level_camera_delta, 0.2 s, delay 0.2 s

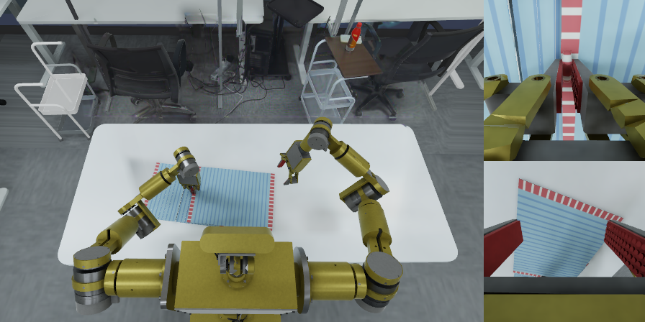R 200 1128 571, -27 96 -7, 24 -1 -97, 82. L -214 1300 570, 0 100 -1, 100 0 -10, 9. Camera 1320, 2 87 49, 100 -2 0

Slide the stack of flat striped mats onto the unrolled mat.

R500500500500500500501 L498468499500500500491
